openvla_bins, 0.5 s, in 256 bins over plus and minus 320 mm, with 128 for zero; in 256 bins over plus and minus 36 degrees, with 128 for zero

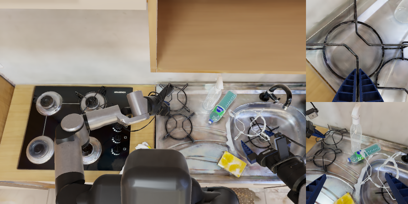R 394 141 940, -31 -49 81, 92 -36 14, 102. L 71 11 1229, 48 -4 88, 71 61 -36, 5. Camera 1203, -1 -37 -93

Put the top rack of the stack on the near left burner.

128 128 128 128 128 128 255 127 126 123 128 125 121 0
